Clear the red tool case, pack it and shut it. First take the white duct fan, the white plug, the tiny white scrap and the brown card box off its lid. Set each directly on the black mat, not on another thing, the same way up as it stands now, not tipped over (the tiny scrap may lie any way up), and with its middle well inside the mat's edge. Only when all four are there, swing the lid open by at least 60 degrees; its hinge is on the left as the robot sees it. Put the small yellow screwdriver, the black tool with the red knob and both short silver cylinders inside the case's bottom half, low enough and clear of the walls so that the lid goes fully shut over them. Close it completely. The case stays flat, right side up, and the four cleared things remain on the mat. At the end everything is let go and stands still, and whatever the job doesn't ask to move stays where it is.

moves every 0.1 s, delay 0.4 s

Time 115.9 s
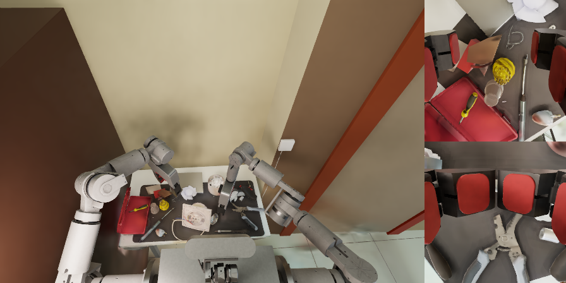C549 R523812397494600502535500594000e584708356 L446785412502599515574509433106e413656338

R502492504500500500540 L505500500500500500493
R501495503500500500540 L504500500500500500493
R500497501500500500534 L505500500500500500493
R500498500500500500538 L503500500500500500493
R500499500500500500510e502496501 L501500500500500500493
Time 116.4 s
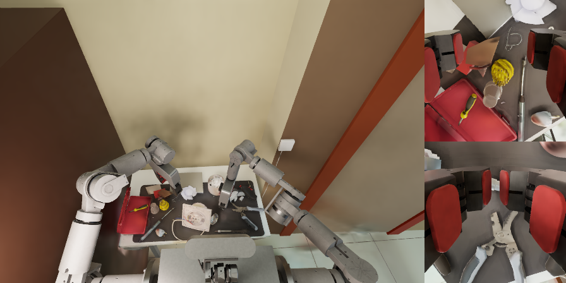C549 R524809398494600502535500594054e584706356 L448785412502599515573509433093e414656338

L500500500500500500493
L500500500500500500493
L500500500500500500493
L500500500500500500493
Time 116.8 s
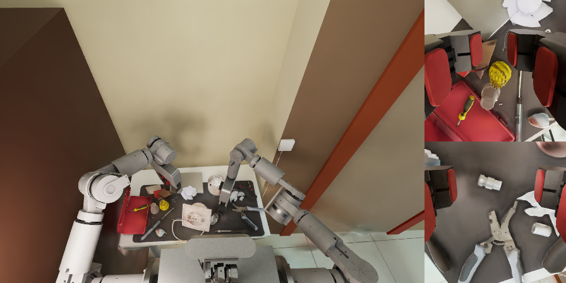C549 R524807398494600502535500594106e584705356 L449785412502599515573509433060e415657338

L500500500500500500494
L500500500500500500493
L500500500500500500495
L500500500500500500493
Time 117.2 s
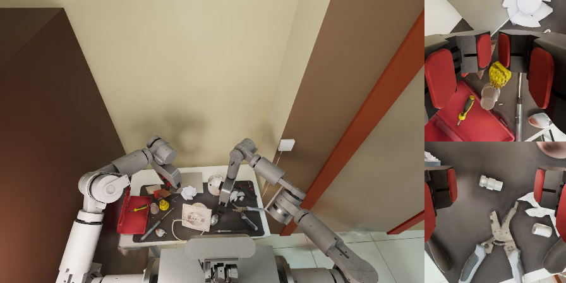C549 R524807398494600502535500594106e584704356 L449785412502599515573509433030e415657338

L500500500500500500496
L500500500500500500495
hold
hold
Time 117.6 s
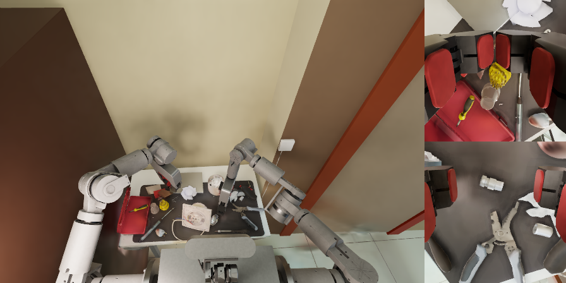C549 R524807398494600502535500594106e584704356 L449785412502599515573509433004e415657338

hold
L500500500500500500507
hold
hold
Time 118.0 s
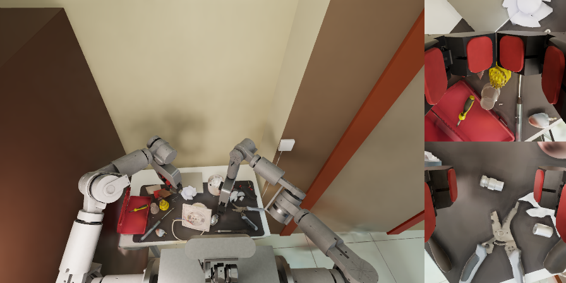C549 R524807398494600502535500594106e584704356 L449785412502599515573509433001e415657338

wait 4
R497502500500500500495
R494504500499500499495
R492508498499499499493
R491511496500499500493
R496514496500503500495
R499515496500506500493
R502511499500508500493
R506509499500508500493
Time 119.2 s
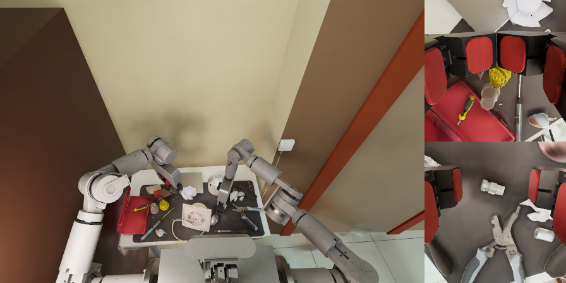C549 R521809398495600502535500594091e580702355 L449785412502599515573509433001e415657338

R505505500500505500493
R504502501500502500495
R502501502500501500493
R502501502500501500493
